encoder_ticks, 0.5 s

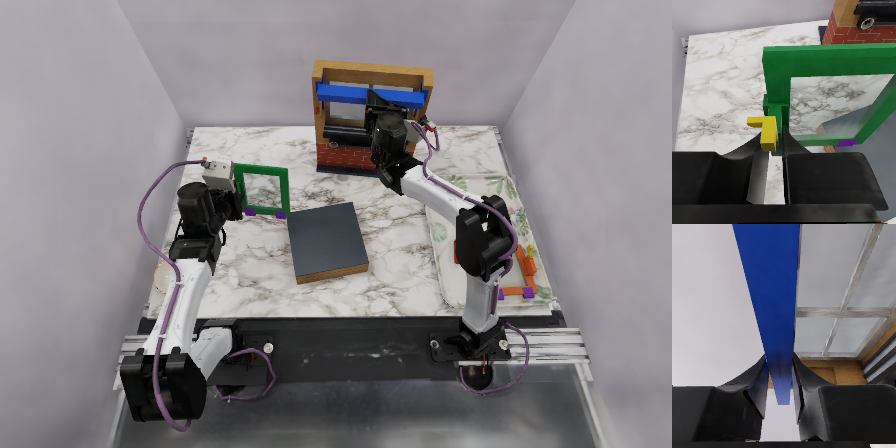R joints 30 114 90 26 37 88, 559 -63 326, 99 -12 3, 3 0 -100, 21. L joints 1 55 41 -5 11 3, 340 286 215, 93 -16 -33, -17 -99 1, 12. Camera -167 47 949, 50 -1 -87, -2 -100 0
2395,3340,3075,2344,2473,3053,21,2063,2679,2515,1996,2173,2077,12

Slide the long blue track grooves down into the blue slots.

2386,3343,3096,2312,2459,3061,1,2063,2679,2515,1996,2173,2077,0
